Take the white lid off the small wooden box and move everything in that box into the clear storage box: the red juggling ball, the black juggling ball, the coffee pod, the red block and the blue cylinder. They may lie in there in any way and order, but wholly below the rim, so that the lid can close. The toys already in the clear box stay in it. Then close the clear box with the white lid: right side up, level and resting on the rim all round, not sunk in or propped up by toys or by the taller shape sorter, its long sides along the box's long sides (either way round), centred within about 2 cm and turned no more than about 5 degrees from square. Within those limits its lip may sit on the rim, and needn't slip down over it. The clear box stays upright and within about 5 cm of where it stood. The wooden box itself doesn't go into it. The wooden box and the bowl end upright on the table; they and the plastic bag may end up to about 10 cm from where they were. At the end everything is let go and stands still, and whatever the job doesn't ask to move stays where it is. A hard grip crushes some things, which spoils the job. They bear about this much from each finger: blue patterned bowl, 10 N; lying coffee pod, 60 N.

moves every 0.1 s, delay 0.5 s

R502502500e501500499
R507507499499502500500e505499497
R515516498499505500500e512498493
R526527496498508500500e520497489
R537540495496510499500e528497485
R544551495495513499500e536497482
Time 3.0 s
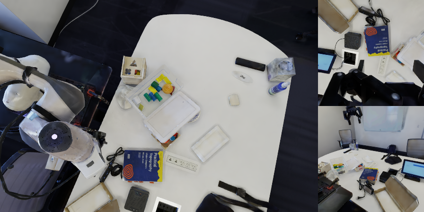C579 R448707243504599485517514598087e346642320

R549561497494515499500e543499480
R552569500494516499500e550501480
R554576504493516498500e555503482
R554581509492517497500e560507485
R553586515492517496500e563510488
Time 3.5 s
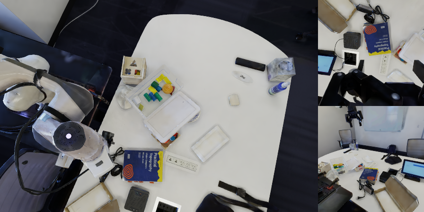C579 R457715243504599484526515596087e353642317

R550590522493516495500e564514492
R546592528494516494500e565518496
R539593533494515493500e564521501
R533591536494514492500e563524507
R525588538495513492500e559527511
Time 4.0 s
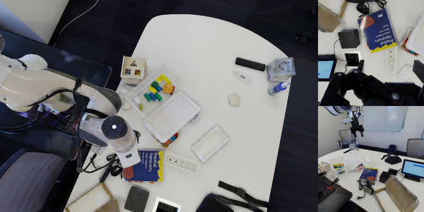C579 R474740246502597477543520588087e370643312

R518584539497512492500e555528514
R511579538498511492500e550529516
R506572536499510493500e545529517
R501564533499508493500e539528518
R498555529500507494500e532525517
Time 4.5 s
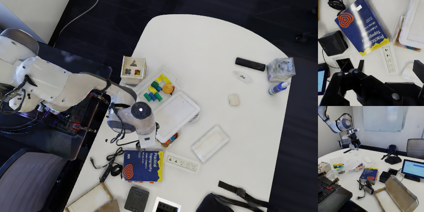C579 R491778261505595471561521576087e395650311

R496544524500506495500e525521515
R495533517500505496500e518517512
R496520510500503496500e511511508
R498509503500502497500e505505505
R498502499
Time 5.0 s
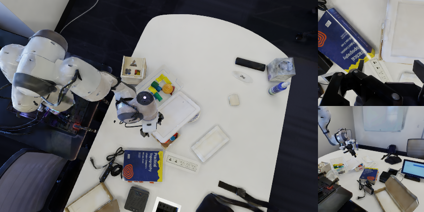C579 R494806277508595470571516569087e411660316

R498498498
R498497499
R498498500
R498498500
R498498500
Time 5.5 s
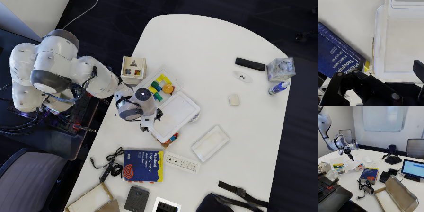C579 R493815282510595470574513566087e418666320

R498498500
R498498500
R498498500
R499498500
R499498500
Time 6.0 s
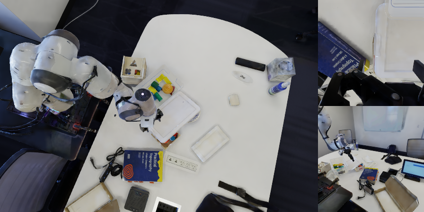C579 R493815281511595470575512565087e418666320

R500498501
R500498501
hold
hold
hold
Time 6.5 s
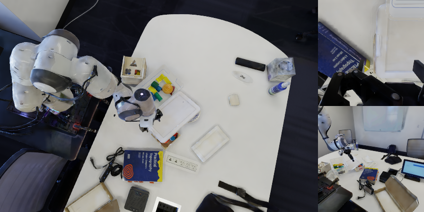C579 R492815281511595470575512565087e418666320

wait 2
R501515497500500500464
R502529494499500500464
R502540491499500500468
R503546490499499500477
R506539490499499500486
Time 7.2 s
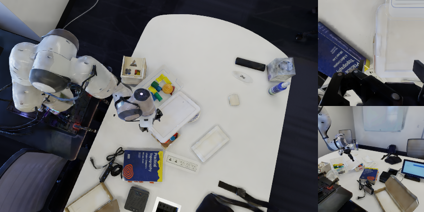C579 R492814281511595470575512565087e418666320

R511534489
R513529488
R514526488
R513522489
R512521490
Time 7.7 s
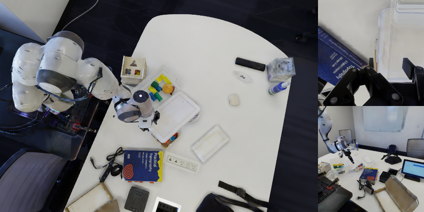C579 R490822281510595470575512565054e421669321

R512519491
R511519491
R511519492
R510518493
R508516494
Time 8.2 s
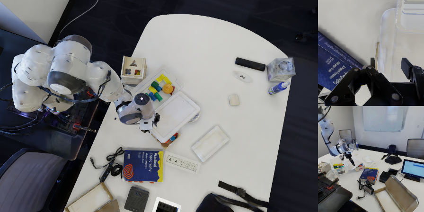C579 R490829279510595469574513566051e426676321

R506514496
R506512496
R506510496
R507509496
R507509496
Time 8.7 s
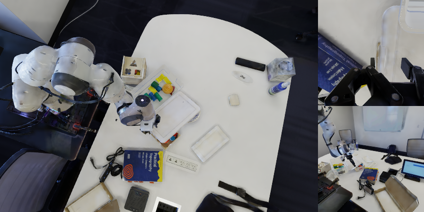C579 R491832277510595469574514566051e428678321

R507509496
R507509496
R506508496
R505507496
R504505498
R502502500
R501500502
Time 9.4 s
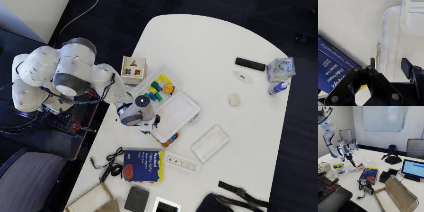C579 R491833277511595469574513566051e429680321

R500499503
R499498503
R498498502
R498498501
R498498500
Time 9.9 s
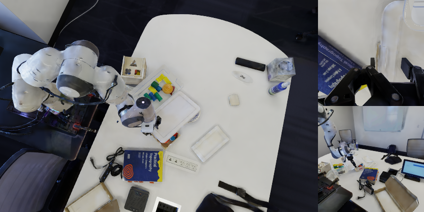C579 R493836276511594469574513566051e430682320

R498498500
R498498500
R498498500
R498498500500501500460
R498498500500501500460
R498498500500500500460
R498499501500500500461
R497499501500500500470
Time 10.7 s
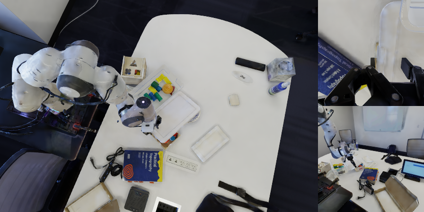C579 R493836276511594469574513566051e430682320

R497499501500500500472
R498499501500500500472
R498499501500500500473
hold
hold
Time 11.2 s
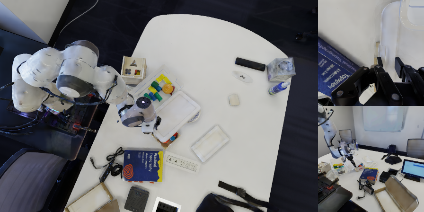C579 R493836276511594469575512566027e430682320

hold
hold
hold
hold
hold
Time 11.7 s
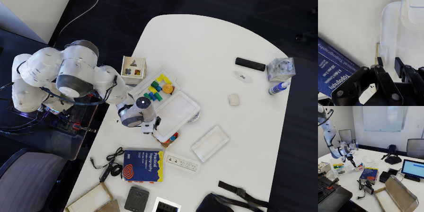C579 R492835276511595469575512565027e430682320

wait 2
R510490492503499501490
R518480484507498503490
R531479490509497505490
R541479495509497506490
R547483503508498506490
R548493515507498507490
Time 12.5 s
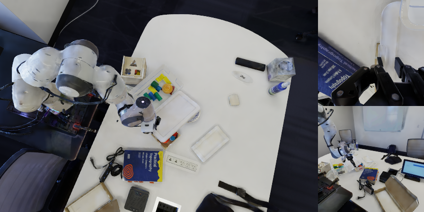C579 R492835277511595469575512565027e430681319

R547501523506498507490
R547507526506499507490
R537511517505499506490
R538513515505500506490
R540514513505500506490
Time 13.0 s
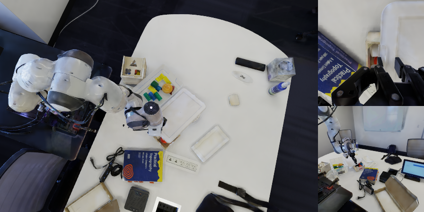C579 R504827277508598479572508569027e427678307

R545513515506500506490
R539512511505500505490
R540513513505500505490
R541515514505500506490
R544516517505500507490
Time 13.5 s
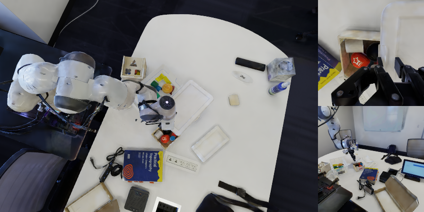C579 R516826287503599485570509571027e429683307

R539516513505500506490
R533524509503500506490
R527530504501501506490
R522533501499501506490
R520532501499501505490
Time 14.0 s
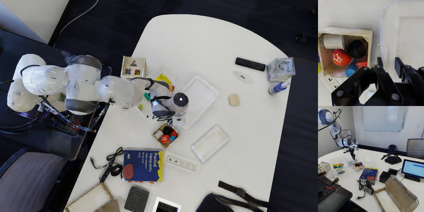C579 R527826294499599489569509572027e433691307

R517528499499501504490
R515523497499501504490
R512519495499501504490
R511517493499502503490
R509516493499501503490
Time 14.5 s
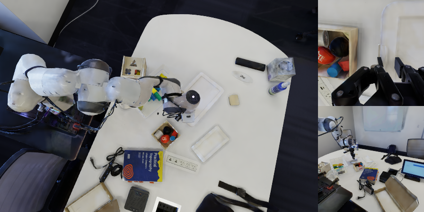C579 R536832300493599490567512573027e438705309

R506513492499501503490
R504511492
R500507492499501502521
R497505492500501502521
R496504491500502502521
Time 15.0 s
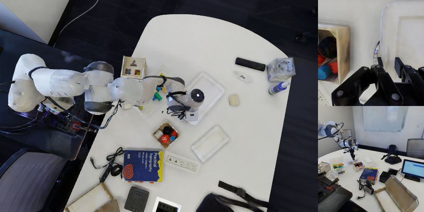C579 R540837302491599489567514573027e440715311

R496504491500502502514
R496504491500502502505
R496504491
R496504491
R496504492
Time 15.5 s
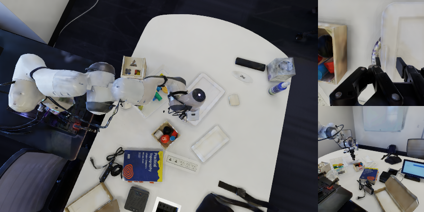C579 R541838302491599489567515573039e441718312

R497504495
R499503498
R501503499
R502503500
R502502501
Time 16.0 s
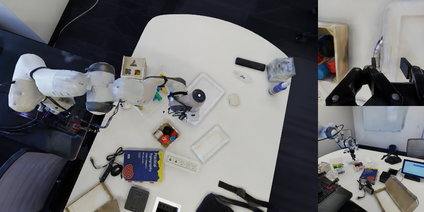C579 R540838300490599488567516572048e441718311

R502501501
hold
hold
hold
R499499502
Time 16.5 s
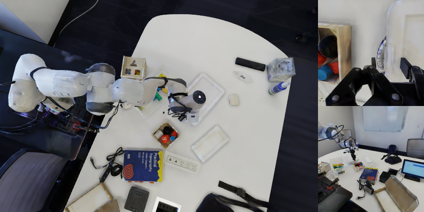C579 R540839299488599488568516572048e441719311

R499500502
hold
hold
hold
hold
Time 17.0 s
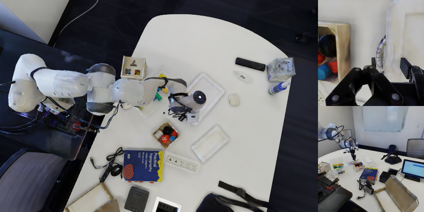C579 R540839300489599489568516572048e441720311

R495495500
R491490500
R484475489501499499491
R479461478503499497491
R475463465504499496493
R471472457505499495500
R467484456505499495500
R471493469505499496500
R472498473505499496500
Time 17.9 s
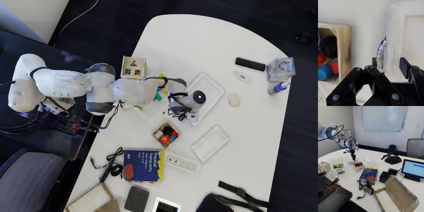C579 R539837298489599489567515572039e440716309

R474498473505499495500
R475497470504499494500
R479495474504499495500
R482501478503499496500
R486505484502499496500
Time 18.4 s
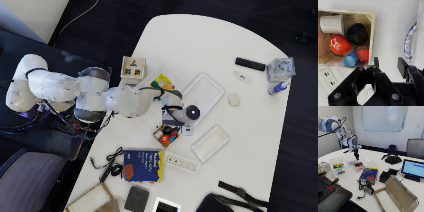C579 R533831283492600494568510573039e436704300

R490509489501499496500
R492510492501499496500
R495510493501499496500
R497509493501500496500
R498509494501500497500
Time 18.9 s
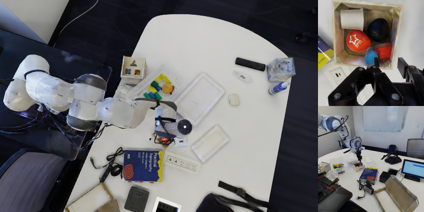C579 R526833270496600499567504574039e433700292

R498508494501500497500
R500506496501500497500
R500502498501500496500
R499498500500500496500
R500498501500500496500
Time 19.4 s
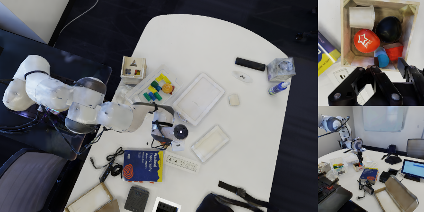C579 R523837267496600500567503574039e432701290

R499498502500500497500
R499497502
R499497501
R499497501
R499497501
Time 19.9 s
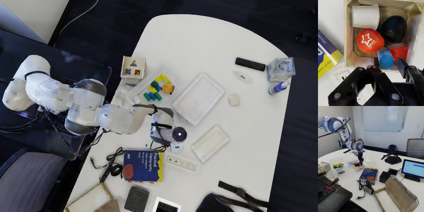C579 R522838266497600500567502574039e432702289

R498497501
R497496501
R497496500
R498496500
R499497500
hold
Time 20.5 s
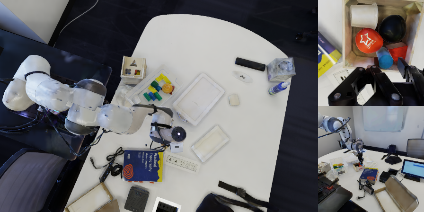C579 R523838266499600500567501574039e432701288

hold
R501502500
R501502500
R501502500
R501502500
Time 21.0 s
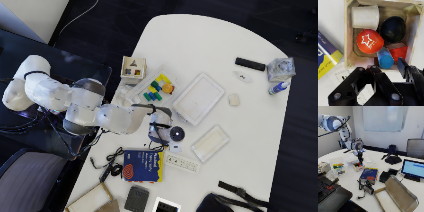C579 R522837266499600500567500574039e431700288

R501502500
R501502500
R501502500
R501507499
R501511499
R501512498
R503513498
R504513497
R506513496
R507512495
R507508495
R505505495
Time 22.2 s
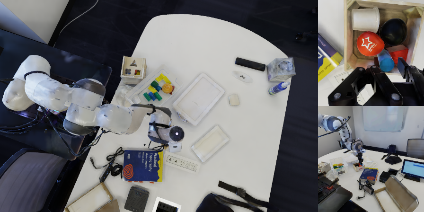C579 R521839267499600501567500574039e432700288

R505503495
R505502495
R505502495
R505502495
R505502495
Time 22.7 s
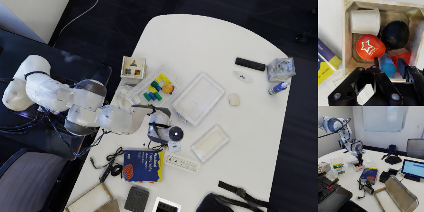C579 R520842267499600501567500574039e432702288

R504503496
R503503497
R501502498
R501501499
hold
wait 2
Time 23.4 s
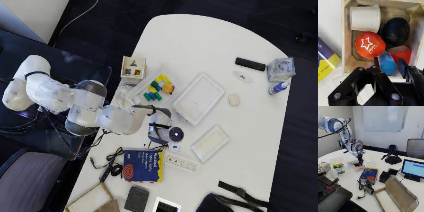C579 R521842266500600501567500574039e432703288

R499499501
R498499501
R498499501
R498499501
R498499500
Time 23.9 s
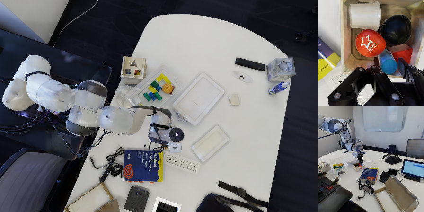C579 R522843266500600500567500574039e432704288

R498499500
R498499500
R498499500
R498499500
R498499500
R498499501500500500461
R498499501500500500461
R498499501500500500463
R498499501500500500471
R498499501500500500471
R498499501500500500471
R498499501
R498499501
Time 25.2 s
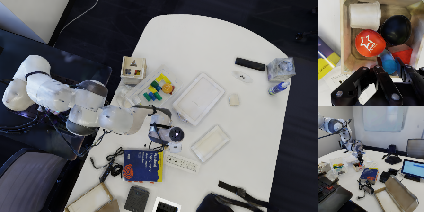C579 R522843266500600500567500574029e432704288

hold
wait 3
R502499499
R502499499
R499498506
R495496514
